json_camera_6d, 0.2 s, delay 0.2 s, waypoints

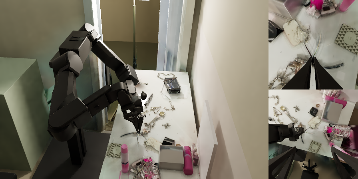R -8 130 1271, 33 75 58, 16 56 -81, 99. L 25 244 1455, 13 99 2, -96 13 -25, 8. Camera 1062, 0 -83 -56
{"right": {"position": [-0.008, 0.130, 1.271], "rotation": [0.931, -0.360, -0.066, 0.159, 0.561, -0.813], "gripper": 0.099}, "left": {"position": [0.025, 0.244, 1.455], "rotation": [0.248, -0.013, -0.969, -0.960, 0.128, -0.248], "gripper": 0.008}}

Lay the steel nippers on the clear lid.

{"right": {"position": [-0.009, 0.129, 1.270], "rotation": [0.928, -0.365, -0.076, 0.153, 0.559, -0.815], "gripper": 0.099}, "left": {"position": [0.057, 0.193, 1.488], "rotation": [0.410, -0.010, -0.912, -0.890, 0.213, -0.403], "gripper": 0.000}}
